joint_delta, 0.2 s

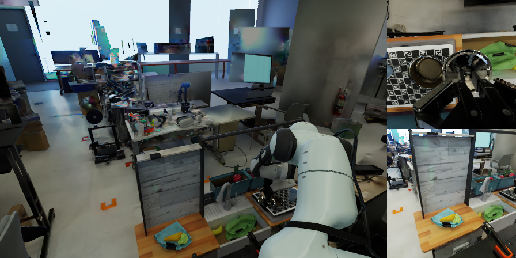R joints -37 57 4 -89 -6 146 -30, 567 -371 136, 0 0 -100, 0 100 0, 17. Camera -129 317 997, 85 -30 -43, -33 -94 0

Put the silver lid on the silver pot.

R485538500573499465480483
